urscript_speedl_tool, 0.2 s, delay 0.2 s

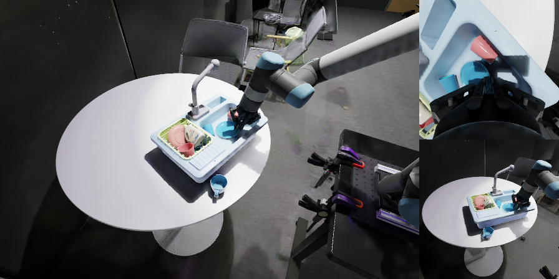R 120 590 607, -25 97 0, 97 25 2, 9. Camera 658, 0 74 67, 100 0 0

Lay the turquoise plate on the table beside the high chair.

speedl(in_tool([-0.001, -0.023, -0.054, 0.00, 0.00, 0.00]), a=5)
rq_move(255)
